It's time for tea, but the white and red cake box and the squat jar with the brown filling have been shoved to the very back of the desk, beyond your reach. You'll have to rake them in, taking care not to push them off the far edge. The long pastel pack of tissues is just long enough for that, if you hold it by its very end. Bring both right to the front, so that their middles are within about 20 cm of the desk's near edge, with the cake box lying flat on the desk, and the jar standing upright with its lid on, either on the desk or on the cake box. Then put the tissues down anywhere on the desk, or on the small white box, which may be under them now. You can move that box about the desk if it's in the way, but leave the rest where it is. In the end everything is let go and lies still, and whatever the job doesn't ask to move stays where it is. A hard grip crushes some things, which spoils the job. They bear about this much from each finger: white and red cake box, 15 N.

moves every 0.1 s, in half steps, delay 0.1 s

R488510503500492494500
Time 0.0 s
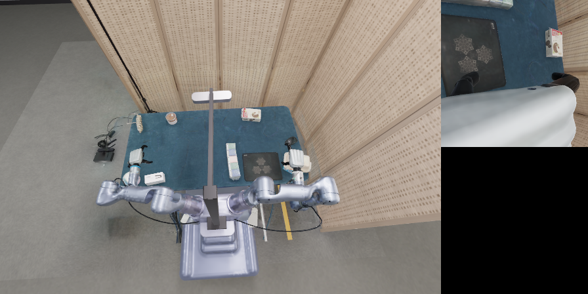C562 R597751369464573558514443581100e611690295 L377781384546577544465470589099e374702303

R474518506501482488500
R461526510501476484500
R457530512501474482500
R451532513501470482500
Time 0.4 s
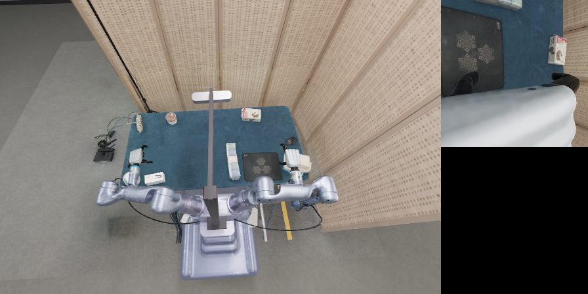C562 R590756371465577553495442581100e611693298 L377781384546577544465470589099e374702303

R451534513501468480500
R449536513499468480500
R447536513499468478500
R449536515501466478500
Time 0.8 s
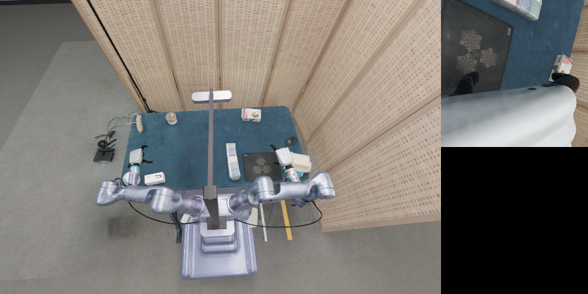C562 R580763374466582545468444577100e611696304 L377781384546577544465470589099e374702303

R449536513501466480500
R449536513501468478500
R447536513501468478500
R447538513499466478500
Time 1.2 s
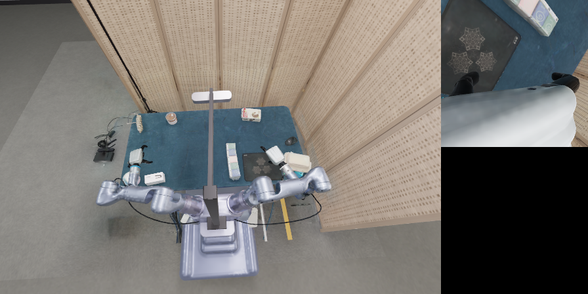C562 R571769377469586540446449567100e610698310 L377781384546577544465470589099e374702303

R449538513499466478500
R449536513501468478500
R449536513501468478500
R449536513501466478500
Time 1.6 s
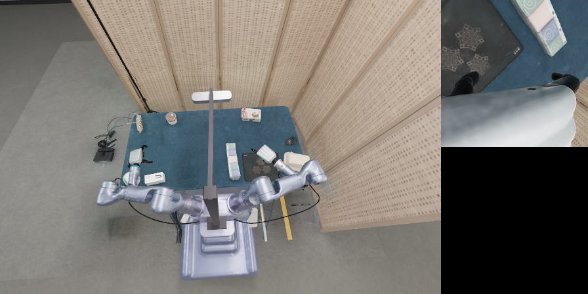C562 R561776380474591533424460552100e608699320 L377781384546577544465470589099e374702303

R449536513501466478500
R449538513501468478500
R449538513501468476500
R449536513501466476500
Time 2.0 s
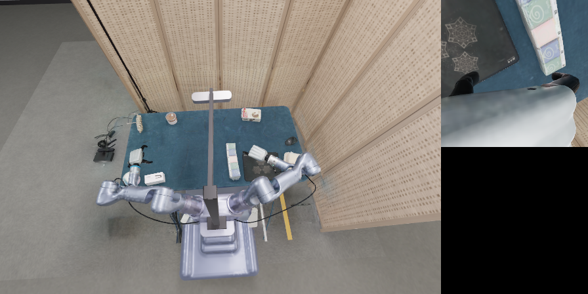C562 R549785383483594528408475529100e602700331 L377781384546577544465470589099e374702303

R451536513501466478500
R455534511501470480500
R461528508501476482500
R469522508501480486500
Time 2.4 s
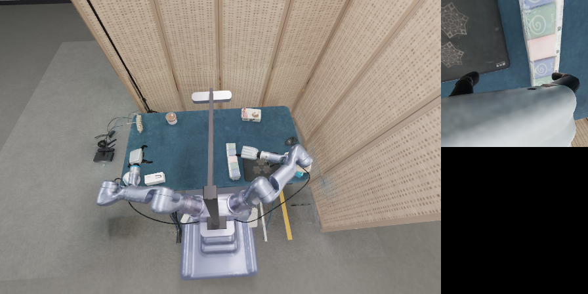C562 R540791385491596526401488508100e596699340 L377781384546577544465470589099e374702303

R484514505500488492500
R486512503500490492500
R486514503500490492500
R484512503500490494500
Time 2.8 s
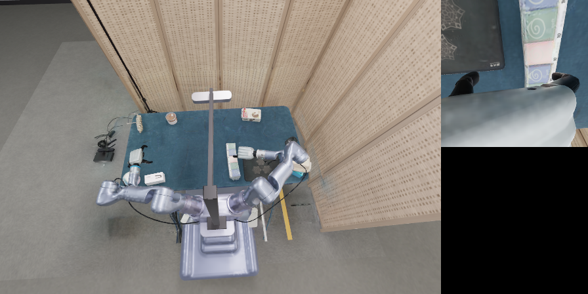C562 R536794387494596526400494500100e592699345 L377781384546577544465470589099e374702303

R488512501498490494500
R488510503500492494500
R488508503500492494500
R488510501500492494500
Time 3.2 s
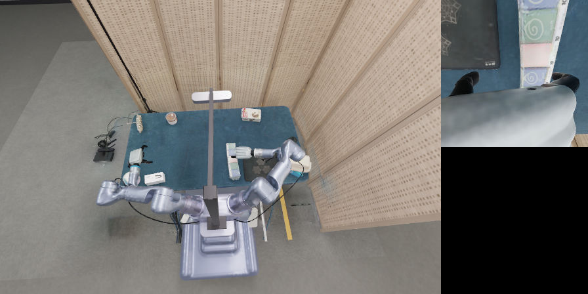C562 R534796387496597525400498494100e589700347 L377781384546577544465470589099e374702303

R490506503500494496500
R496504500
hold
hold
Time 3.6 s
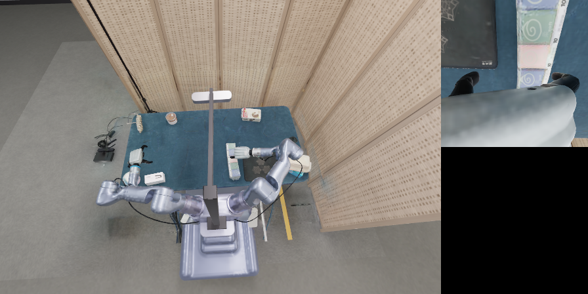C562 R532796387497597525400499492100e587701349 L377781384546577544465470589099e374702303

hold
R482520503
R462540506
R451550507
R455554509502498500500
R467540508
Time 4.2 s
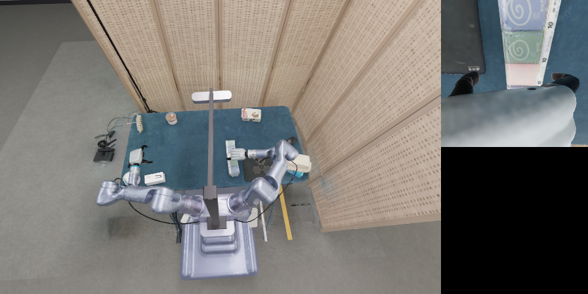C562 R524806389498597526400500491100e584708350 L377781384546577544465470589099e374702303

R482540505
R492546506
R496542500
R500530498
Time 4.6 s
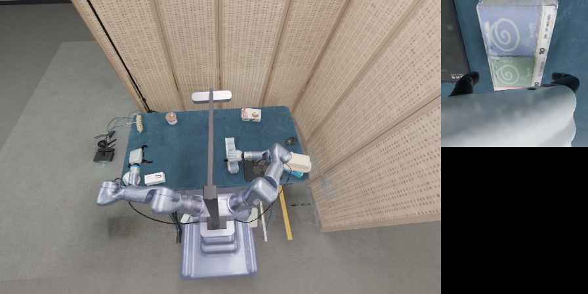C562 R522814389498596526400500491100e580716351 L377781384546577544465470589099e374702303

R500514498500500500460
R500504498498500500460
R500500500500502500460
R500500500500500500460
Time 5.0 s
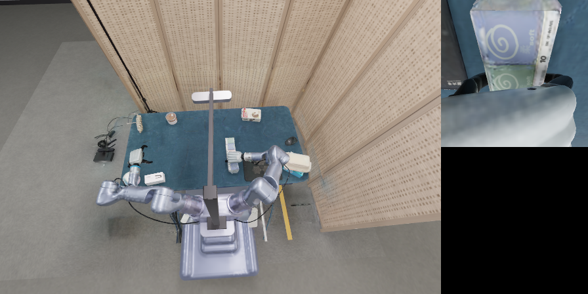C562 R522817389498597526400500491066e579720350 L377781384546577544465470589099e374702303

R500500500500500500460
R500500500500500500460
R496490504500504500490
R492480506500508500490
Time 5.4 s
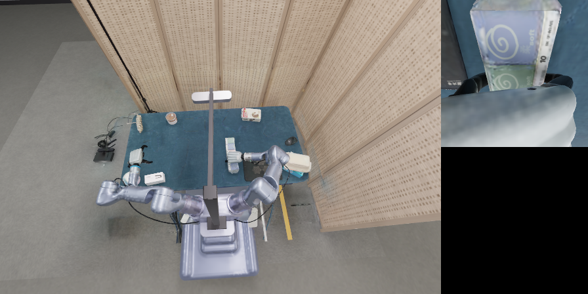C562 R521817389498597526400500492066e579719350 L377781384546577544465470589099e374702303

R479478517500520500490
R469484522500528502490
R463492522500534502490
R465498524498540500490
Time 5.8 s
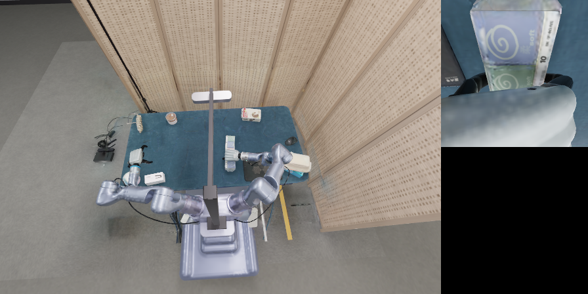C562 R516814393503596528400501509066e583718348 L377781384546577544465470589099e374702303

R463498522496542502490
R465500520496540504490
R469502516496538504490
R478500507494526506490
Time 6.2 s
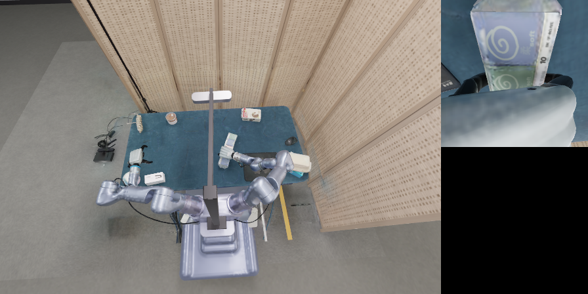C562 R509813399512595529406502534066e585726342 L377781384546577544465470589099e374702303

R472500504489530509490
R467498518498536504490
R459500518494544506490
R463502518496542504490
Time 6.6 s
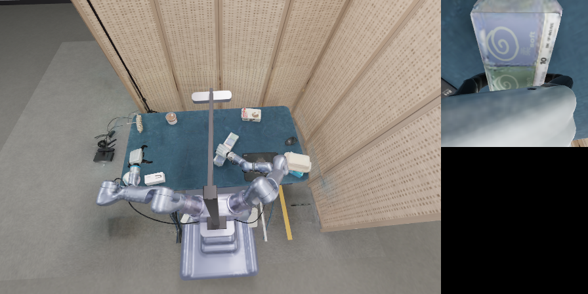C562 R504813401514596524414500551066e580733340 L377781384546577544465470589099e374702303

R467500522500542502490
R467498522500540502490
R467496524500540502490
R469498524500540500490
